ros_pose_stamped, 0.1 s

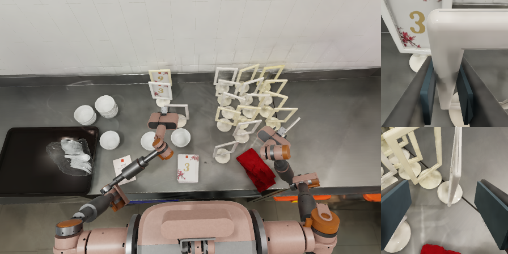R 437 -429 242, 52 -53 -67, -72 -70 -1, 55. L 635 122 159, 86 -10 -50, -9 -100 4, 16. Camera 46 15 1277, 39 -1 -92, -4 -100 0
right_pose: {position: {x: 0.4372, y: -0.4285, z: 0.2416}, orientation: {x: 0.840, y: -0.357, z: 0.377, w: 0.157}}
right_gripper: {position: 0.0547}
left_pose: {position: {x: 0.6347, y: 0.1223, z: 0.1595}, orientation: {x: 0.867, y: -0.027, z: 0.497, w: 0.040}}
left_gripper: {position: 0.0163}

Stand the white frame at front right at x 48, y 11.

right_pose: {position: {x: 0.4336, y: -0.4494, z: 0.2286}, orientation: {x: 0.827, y: -0.386, z: 0.368, w: 0.177}}
right_gripper: {position: 0.0555}
left_gripper: {position: 0.0023}
